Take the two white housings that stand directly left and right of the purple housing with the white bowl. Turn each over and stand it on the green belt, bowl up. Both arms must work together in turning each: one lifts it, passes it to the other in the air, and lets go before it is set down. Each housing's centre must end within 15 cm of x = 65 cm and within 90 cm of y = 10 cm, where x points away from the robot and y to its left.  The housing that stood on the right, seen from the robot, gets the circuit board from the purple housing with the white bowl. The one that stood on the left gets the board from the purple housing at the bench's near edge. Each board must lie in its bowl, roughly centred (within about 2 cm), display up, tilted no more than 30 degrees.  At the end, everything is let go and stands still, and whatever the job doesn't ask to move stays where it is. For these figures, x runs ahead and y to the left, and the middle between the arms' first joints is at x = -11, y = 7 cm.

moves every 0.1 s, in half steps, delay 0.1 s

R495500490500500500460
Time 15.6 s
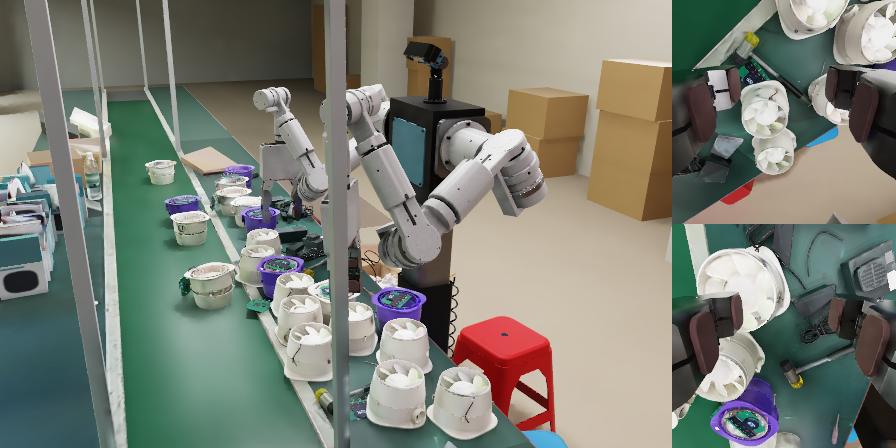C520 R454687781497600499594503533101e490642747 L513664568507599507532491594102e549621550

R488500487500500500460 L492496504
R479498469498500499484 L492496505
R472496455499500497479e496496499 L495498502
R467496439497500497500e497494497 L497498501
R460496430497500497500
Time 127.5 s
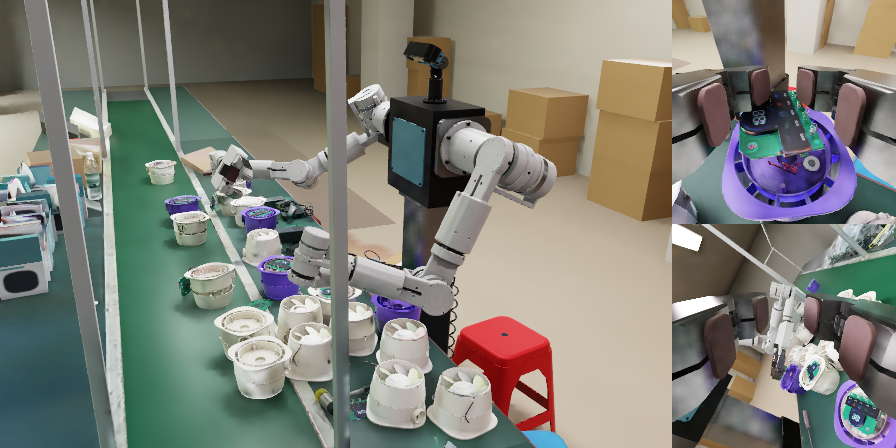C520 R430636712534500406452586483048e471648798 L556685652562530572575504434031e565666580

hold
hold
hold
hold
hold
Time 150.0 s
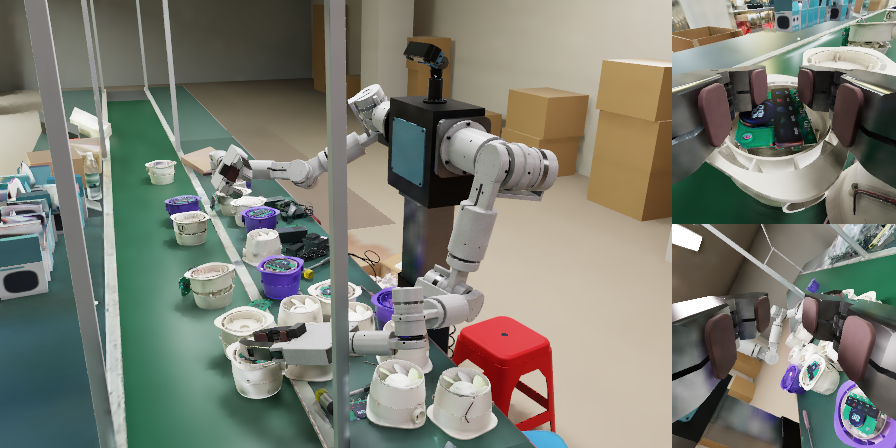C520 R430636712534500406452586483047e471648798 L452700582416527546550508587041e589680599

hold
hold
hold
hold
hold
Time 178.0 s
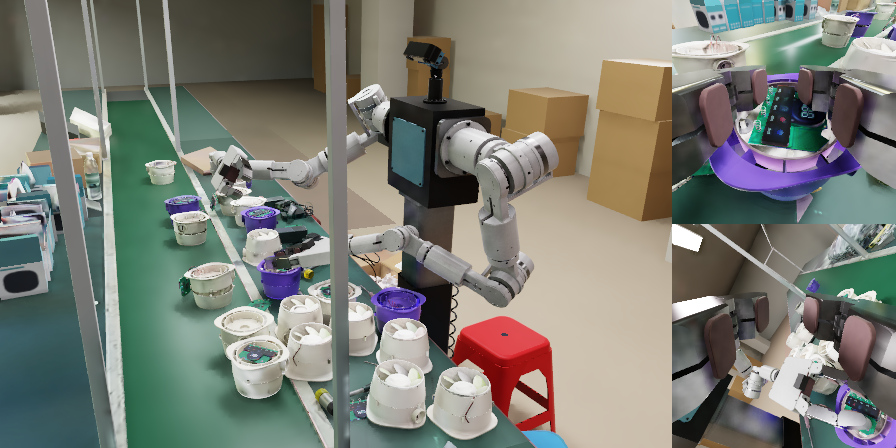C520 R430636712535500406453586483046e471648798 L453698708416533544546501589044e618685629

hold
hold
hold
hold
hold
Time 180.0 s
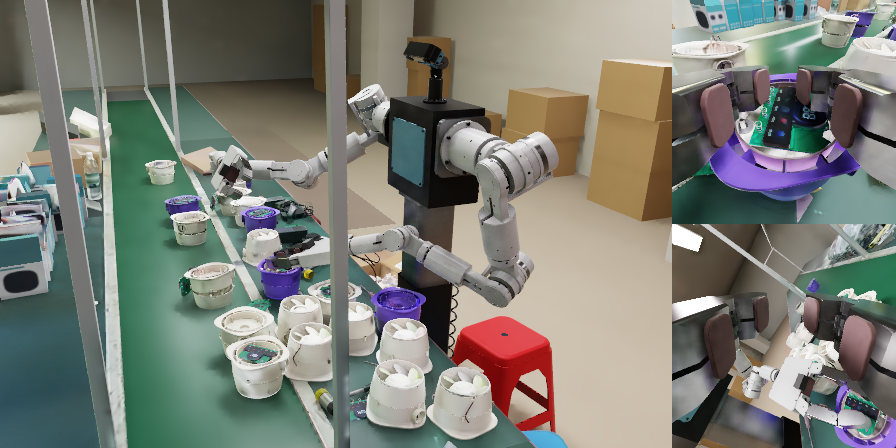C520 R430636712535500406453586483046e471648798 L454698708416533544546501589038e618685629

hold
hold
hold
hold
hold
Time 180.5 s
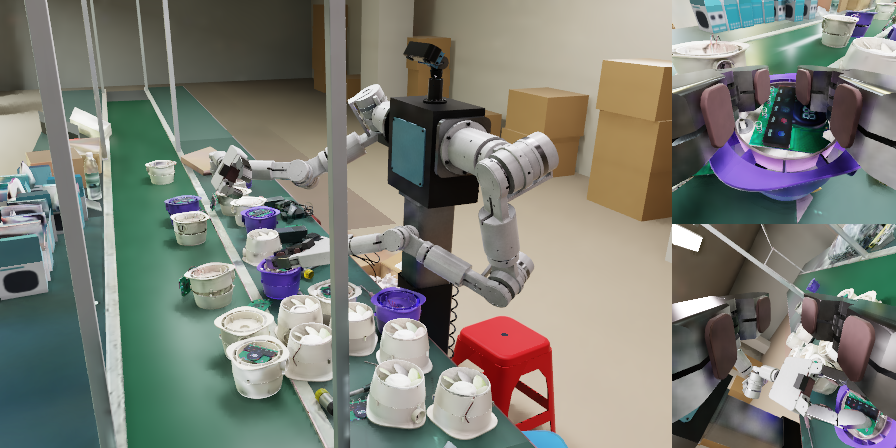C520 R430636712535500406453586483045e471648798 L454698708416533544546501589038e618685629

hold
hold
hold
hold
hold
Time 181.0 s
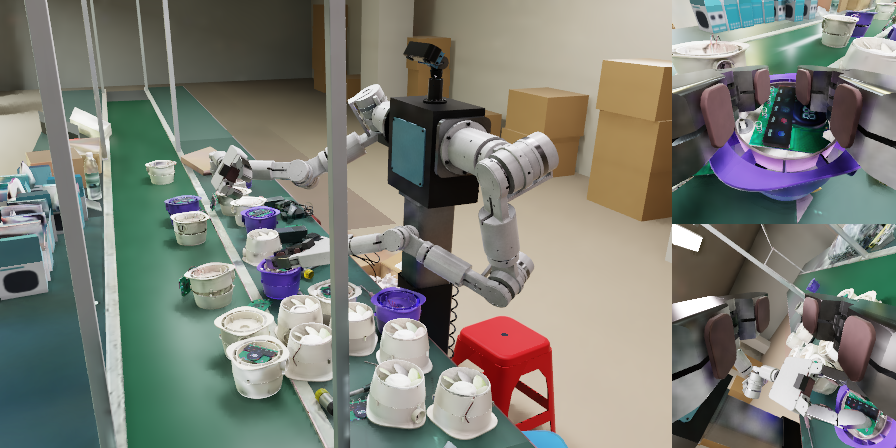C520 R430636712535500406453586483049e471648798 L454698708416533544546501589038e618685629

hold
hold
hold
hold
hold
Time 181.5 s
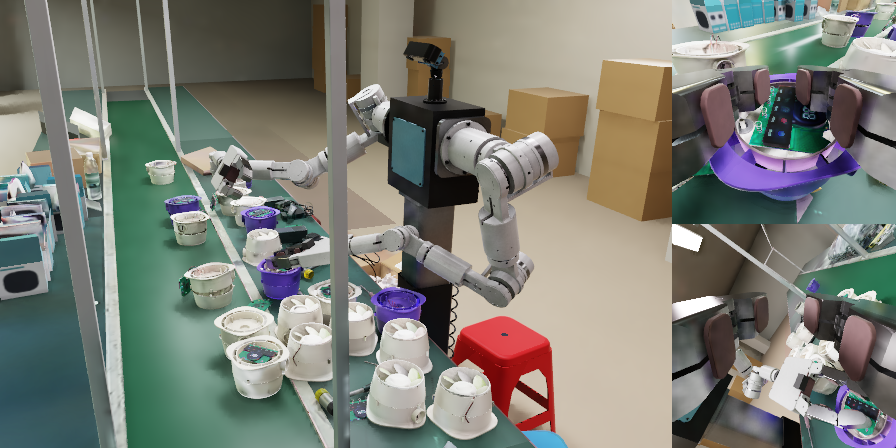C520 R430636712535500406453586483048e471648798 L454698708416533544546501589038e618685629

hold
hold
hold
hold
hold
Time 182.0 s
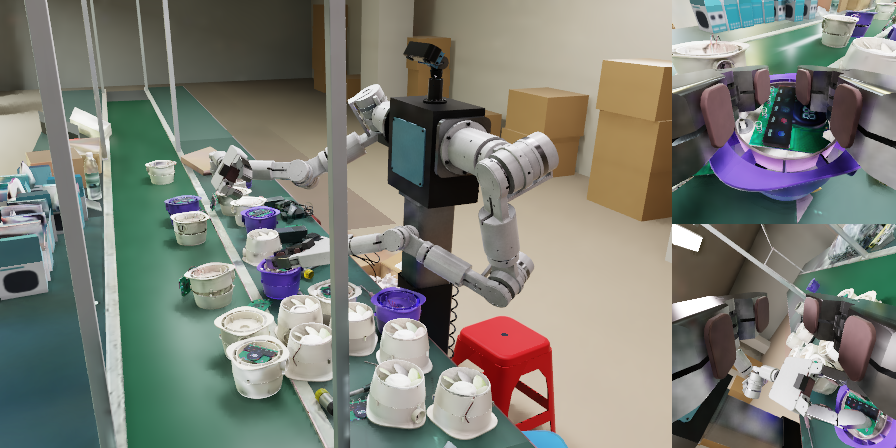C520 R430636712535500406453586483046e471648798 L454698708416533544546501589038e618685629

hold
hold
hold
hold
hold
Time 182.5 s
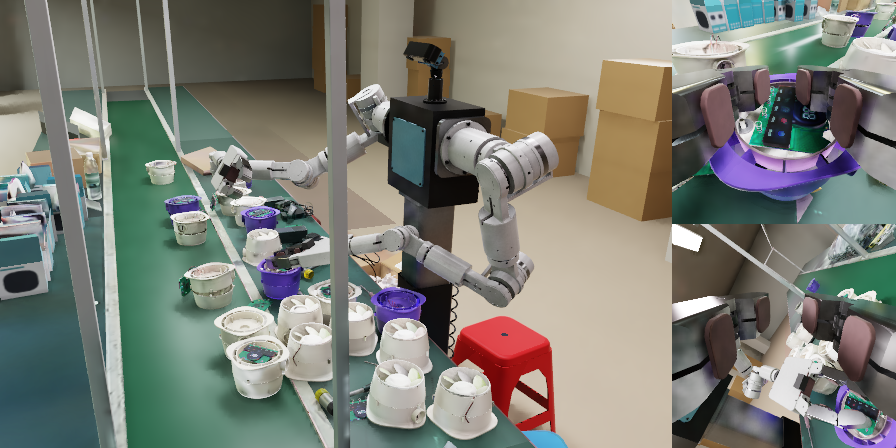C520 R430636712535500406453586483044e471648798 L454698708416533544546501589038e618685629

R500500500500500500505
hold
hold
hold
hold
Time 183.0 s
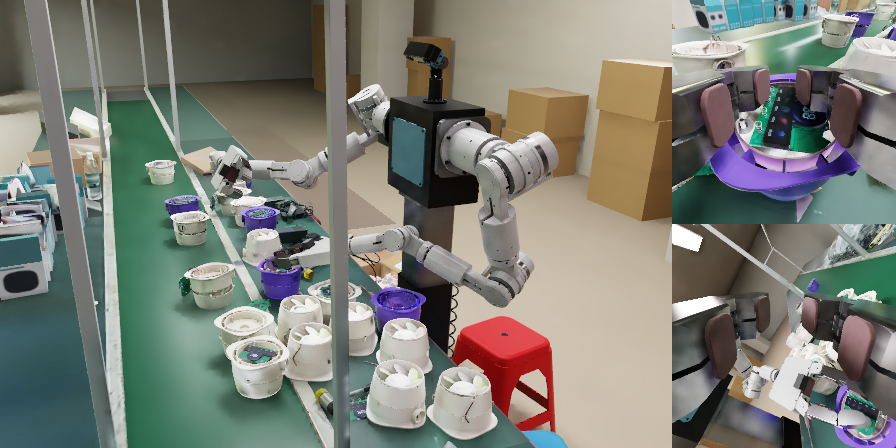C520 R430636712535500406453586483046e471648798 L454698708416533544546501589038e618685629

hold
hold
hold
hold
hold
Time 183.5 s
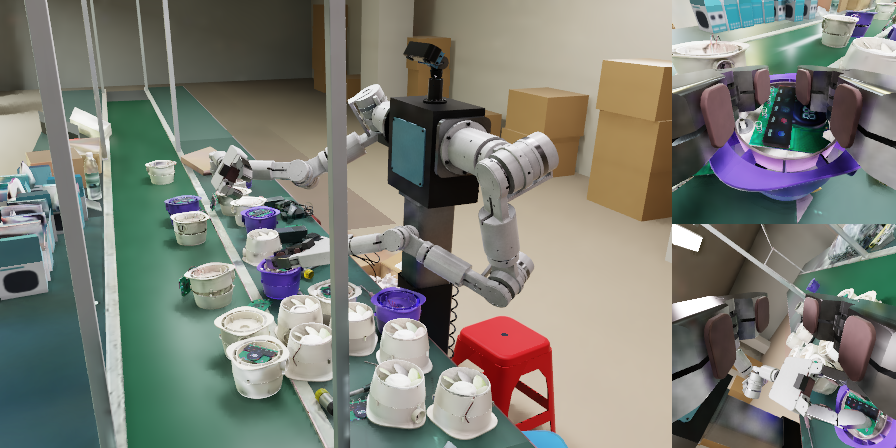C520 R430636712535500406453586483048e471648798 L454698708416533544546501589038e618685629

hold
L497500501
hold
hold
L499500502500500500493e493502489
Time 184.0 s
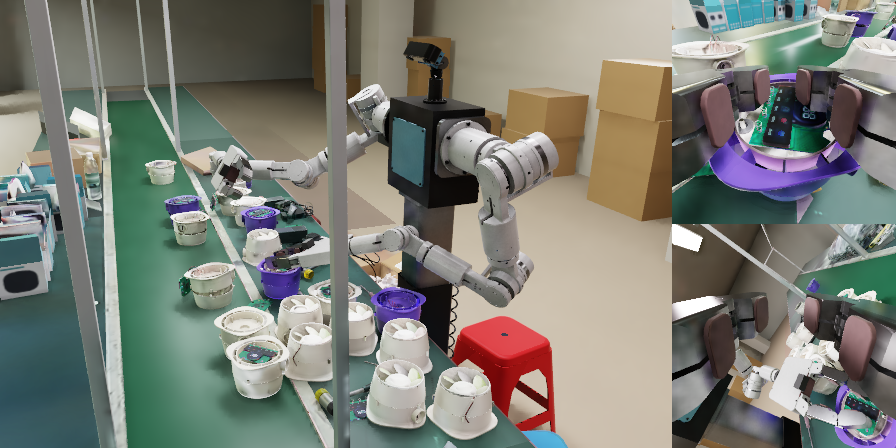C520 R430636712535500406453586483048e471648798 L453698708416533544547501588038e618686628

L497500501500500500493e492502488
L498500499500500500506
hold
hold
hold
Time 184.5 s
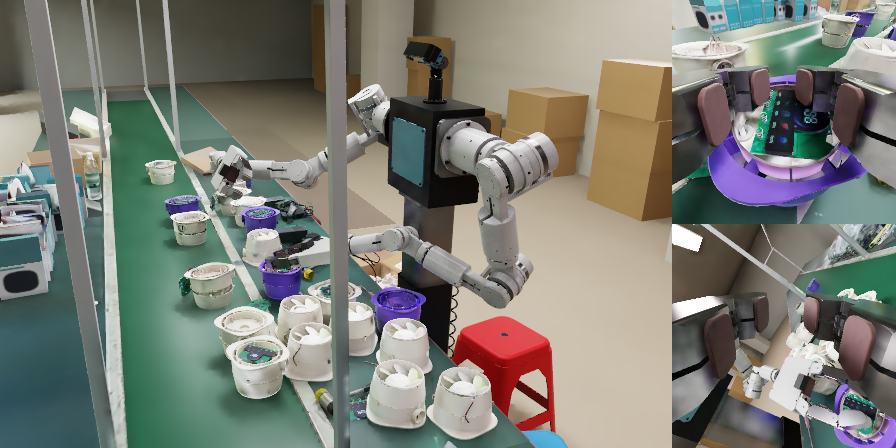C520 R430636712535500406453586483044e471648798 L453698708416533544546501589029e617686628

hold
hold
hold
hold
hold
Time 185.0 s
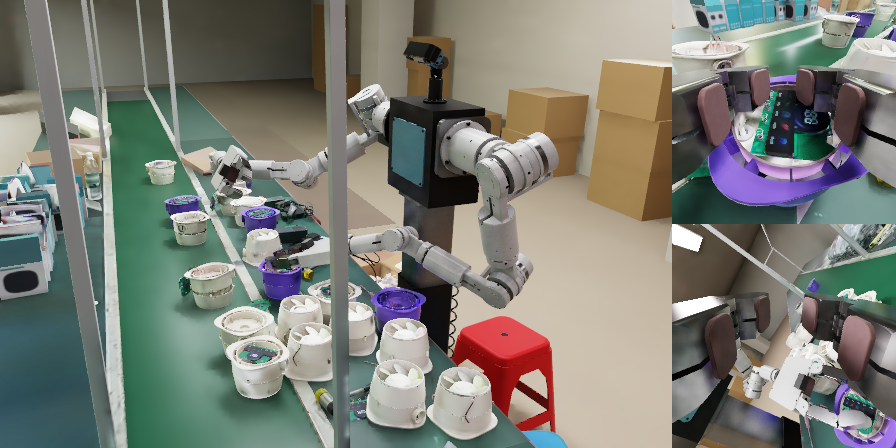C520 R430636712535500406453586483045e471648798 L453698708416533544546501589031e617686627

hold
hold
hold
hold
hold
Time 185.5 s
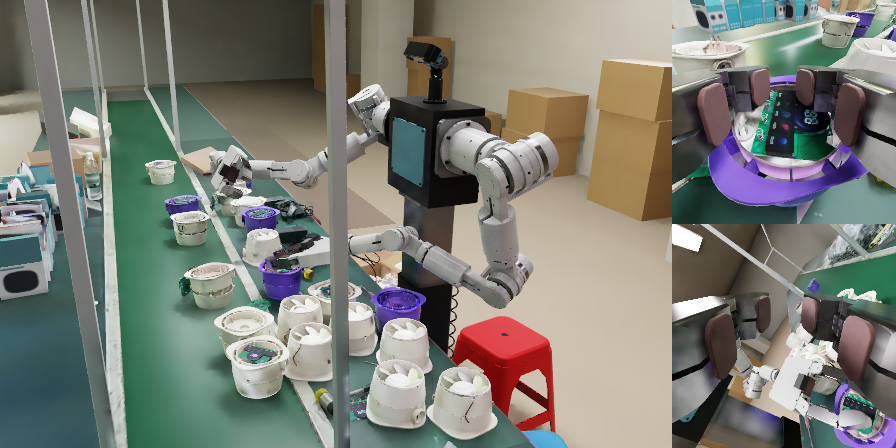C520 R430636712535500406453586483047e471648798 L453698708416533543546501589031e617686627

hold
hold
hold
hold
hold
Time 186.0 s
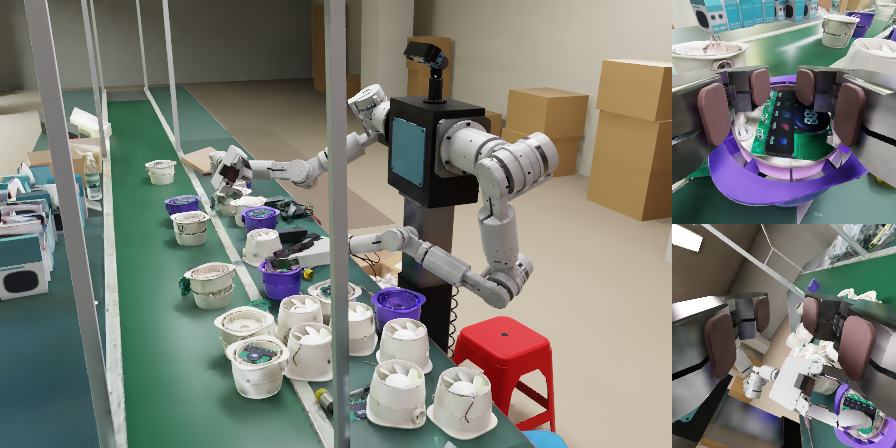C520 R430636712535500406453586483048e471648798 L453698708416533543546501589031e617686627

hold
hold
hold
hold
hold
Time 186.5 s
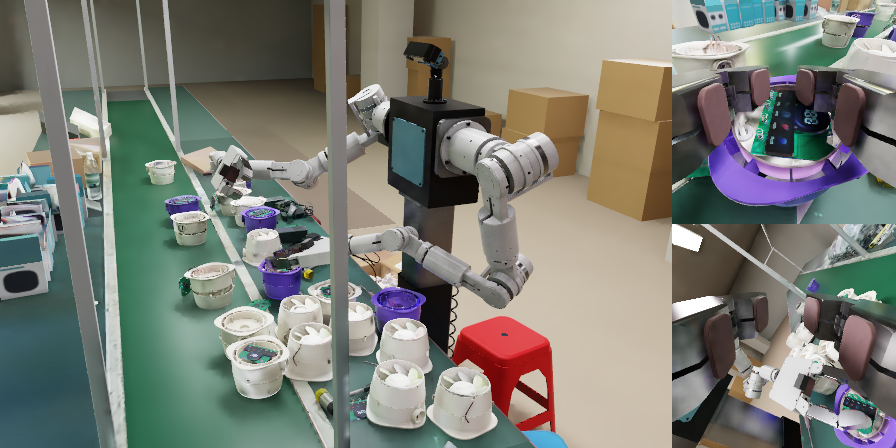C520 R430636712535500406453586483048e471648798 L453698708416533543546501589031e617686627

hold
hold
hold
hold
hold
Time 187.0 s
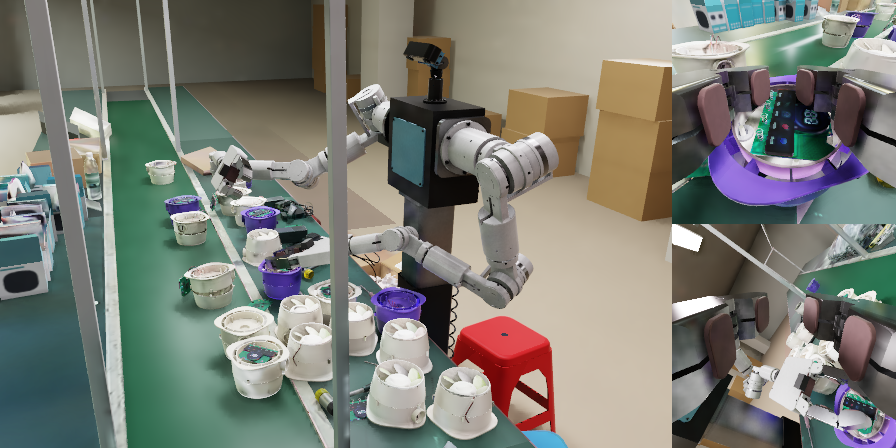C520 R430636712535500406453586483043e471648798 L453698708416533543546501589031e617686627

hold
hold
hold
hold
hold
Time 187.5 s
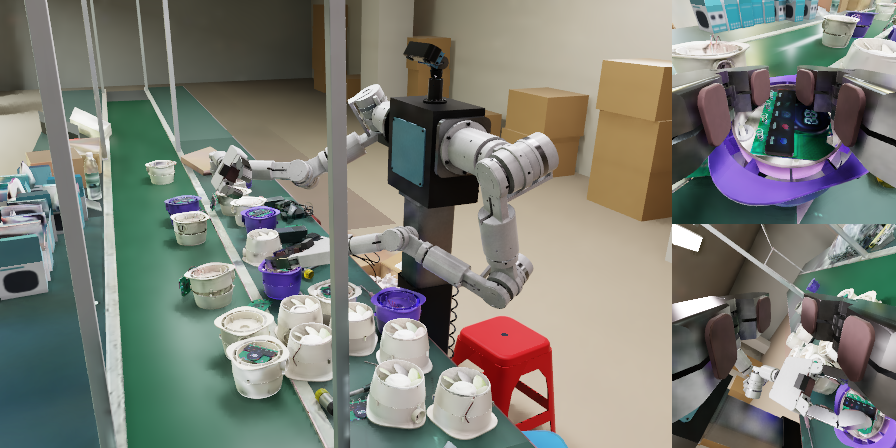C520 R430636712535500406453586483048e471648798 L453698708416533543546501589031e617686627

hold
hold
hold
hold
hold
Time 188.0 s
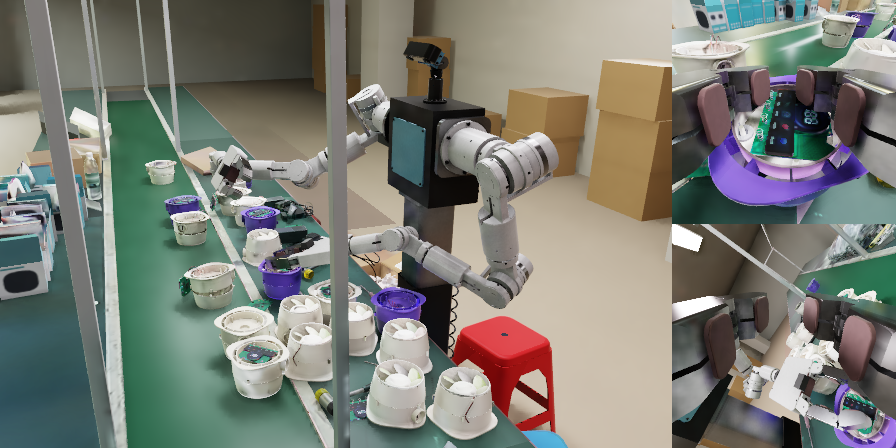C520 R430636712535500406453586483048e471648798 L453698708416533543546501589031e617686627

hold
L500496500
L500494500499500502500
L499488502500500504500
L499482502
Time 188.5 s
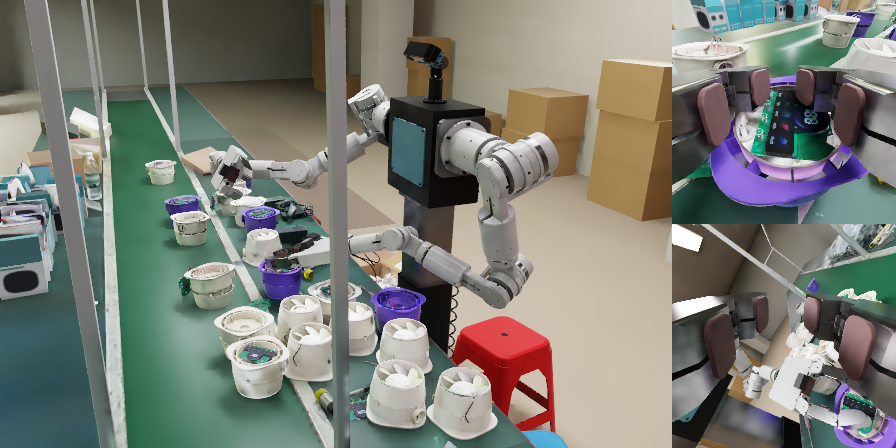C520 R430636712535500406453586483047e471648798 L453697708416532543546502589031e617686627

L497474501502500505500e500502489
L497468501504500508500e500502487
L497468501504500508500
L497468501505500508500
L497474501504500506500
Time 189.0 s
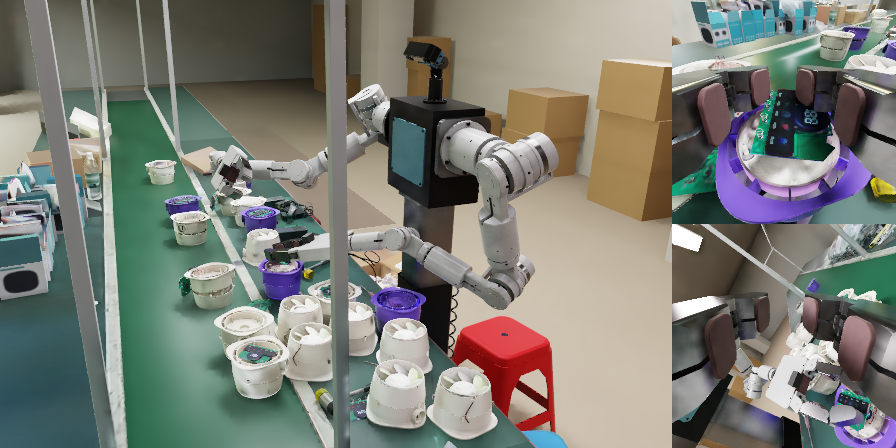C520 R430636712535500406453586483045e471648798 L452690709414526544546502589031e618686626

L497480501502500505500
L498484499
L500492500e496502488
L500496500e495502490
hold
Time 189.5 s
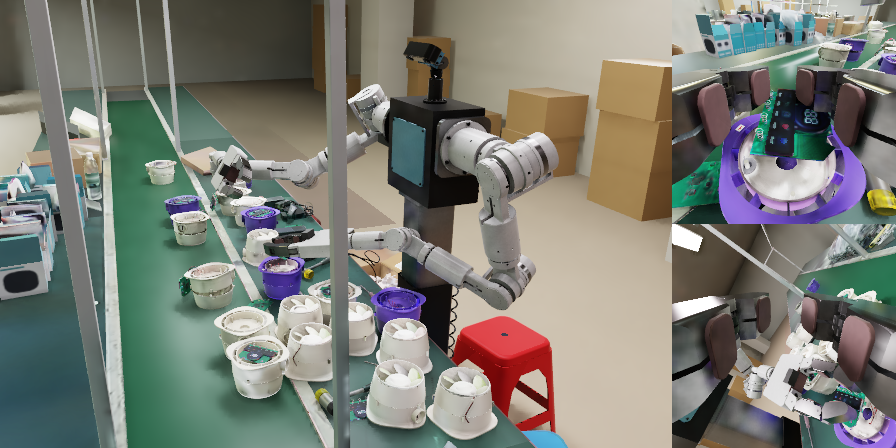C520 R430636712535500406453586483047e471648798 L452685709413522545546501589031e618686626

hold
hold
hold
hold
hold
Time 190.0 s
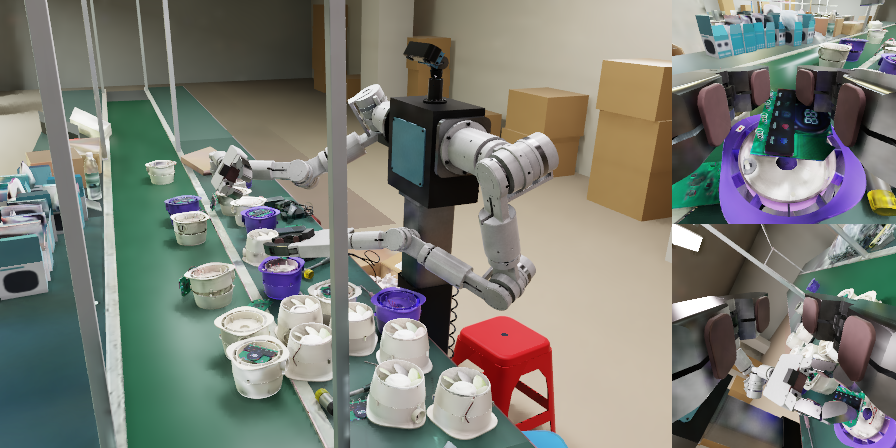C520 R430636712535500406453586483049e471648798 L452685709413522545546501589031e618686625

hold
hold
hold
hold
hold
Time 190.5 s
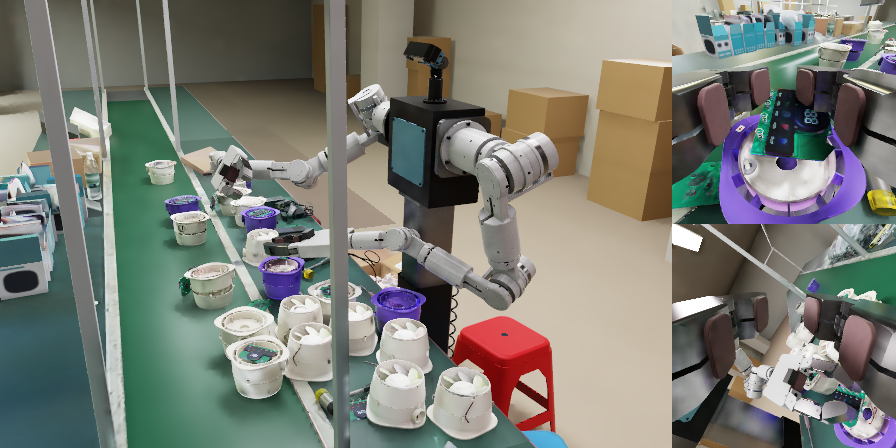C520 R430636712535500406453586483047e471648798 L452685709413522545546501589031e618686625

hold
hold
hold
hold
hold
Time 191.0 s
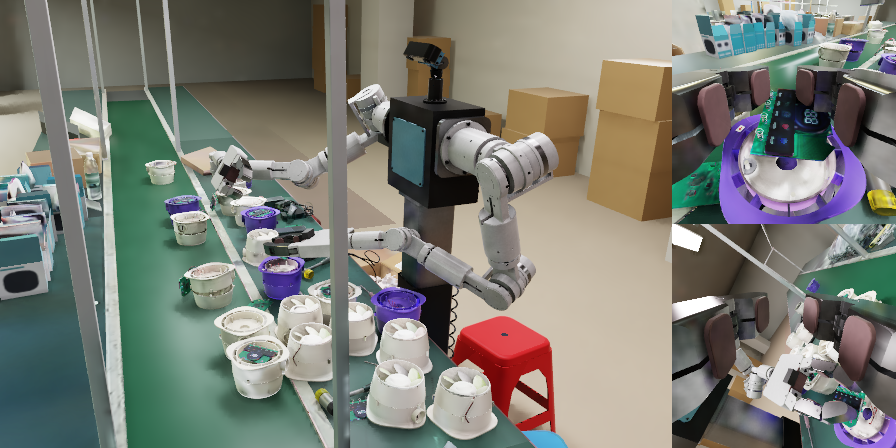C520 R430636712535500406453586483046e471648798 L452685709413522545546501589031e618686625

hold
hold
hold
hold
hold
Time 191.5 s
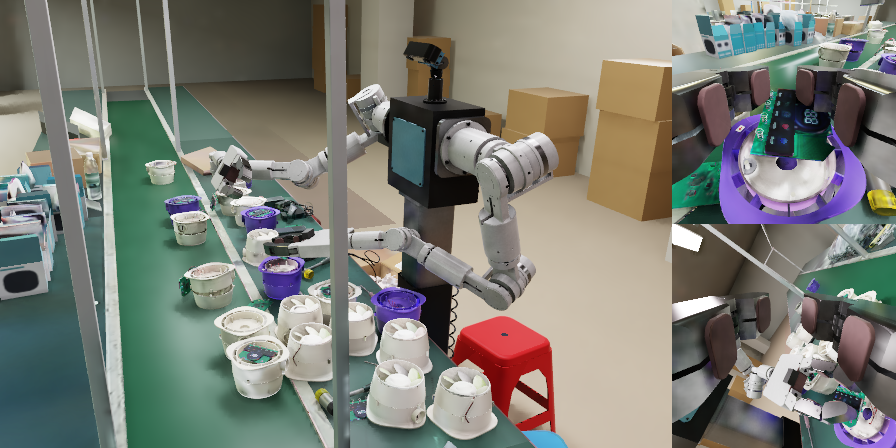C520 R430636712535500406453586483047e471648798 L452685709413522545546501589031e618686625

hold
hold
hold
hold
hold
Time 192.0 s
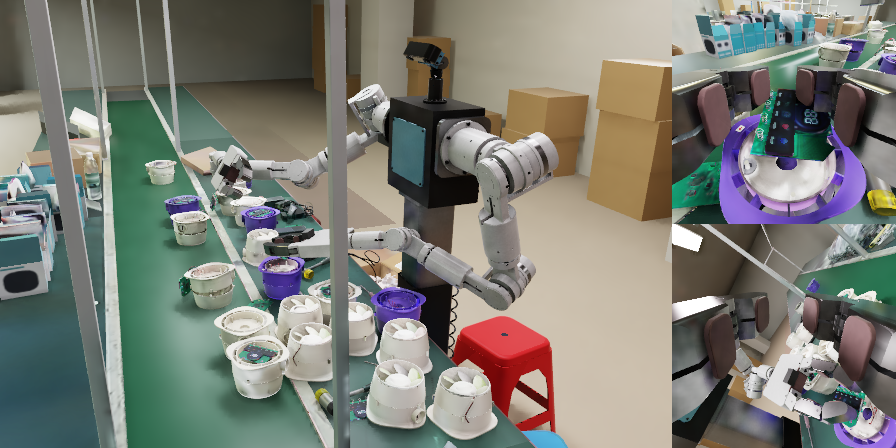C520 R430636712535500406453586483048e471648798 L452685709413522545546501589031e618686625

hold
hold
hold
hold
hold
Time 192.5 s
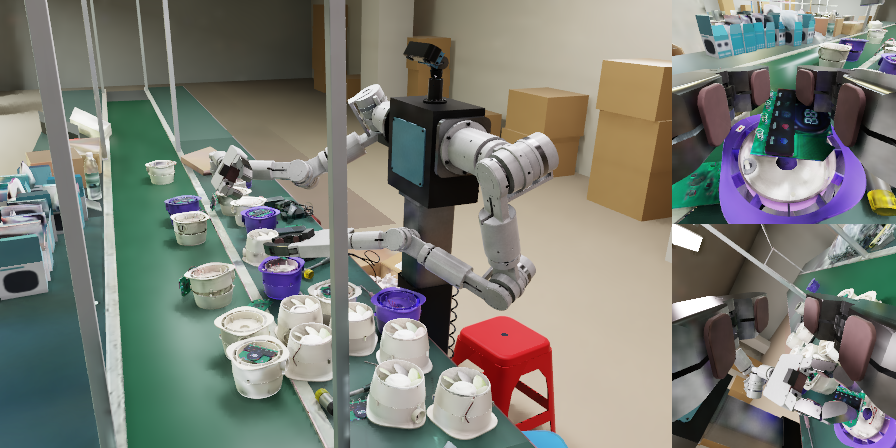C520 R430636712535500406453586483048e471648798 L452685709413522545546501589031e618686625

hold
hold
hold
hold
hold
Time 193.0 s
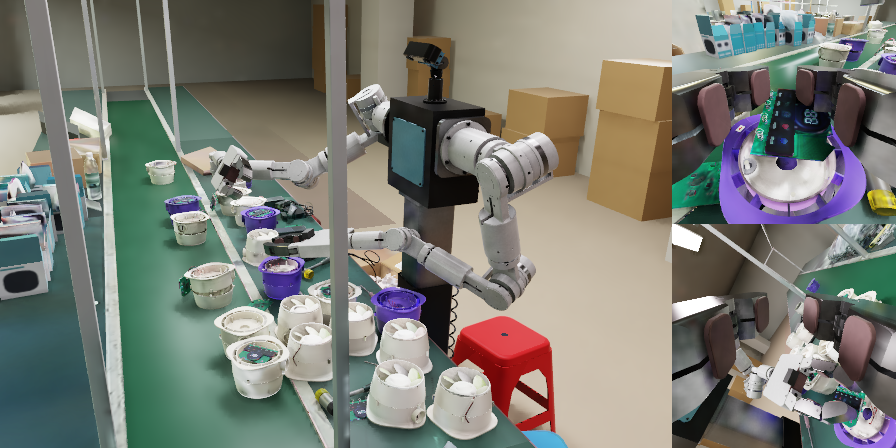C520 R430636712535500406453586483046e471648798 L452685709413522545546501589031e618686625

hold
hold
hold
hold
hold
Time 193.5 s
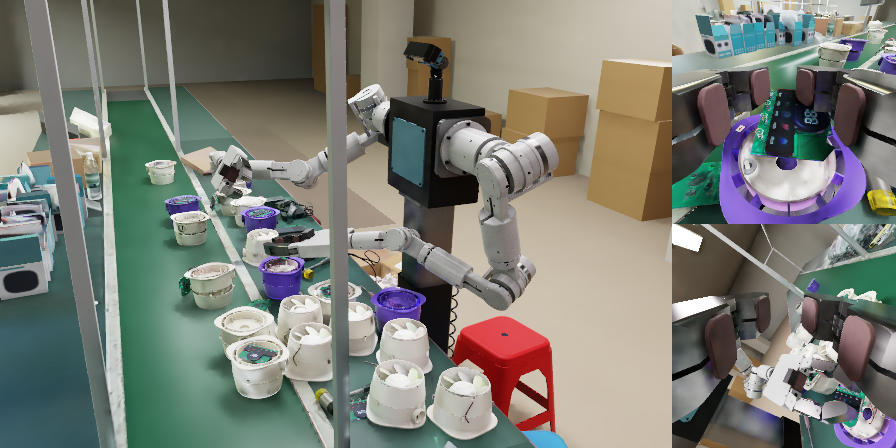C520 R430636712535500406453586483045e471648798 L452685709413522545546501589031e618686625

hold
hold
hold
hold
hold
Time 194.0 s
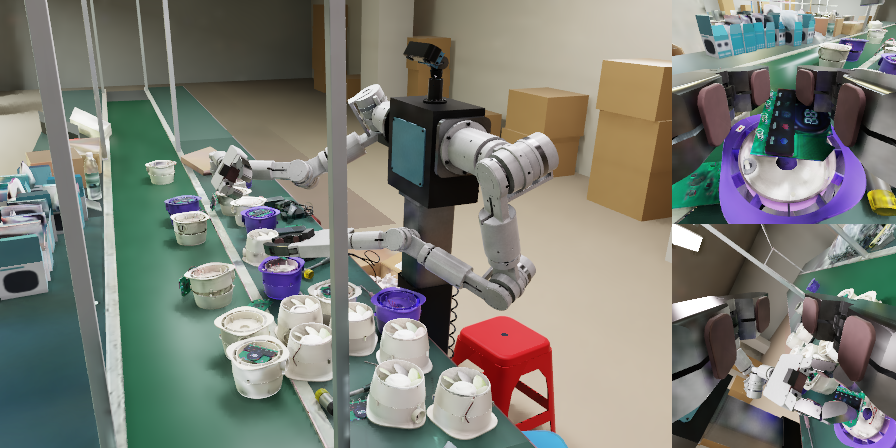C520 R430636712535500406453586483047e471648798 L452685709413522545546501589031e618686625

hold
hold
hold
hold
hold
